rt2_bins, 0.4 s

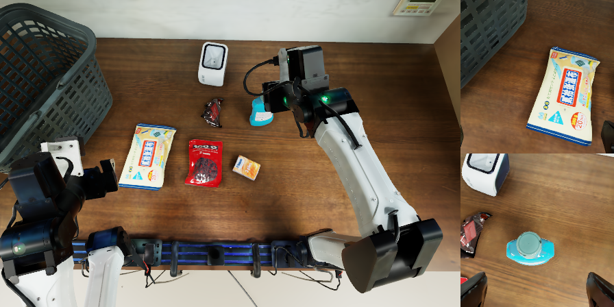R 378 -153 245, 65 13 -75, 21 -98 1, 66. L 169 281 241, 70 13 -70, 19 -98 1, 95. Camera -29 -26 843, 37 -1 -93, 1 -100 1

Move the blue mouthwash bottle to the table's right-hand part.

0 133 131 113 126 138 129 81 128 128 128 127 128 128 0
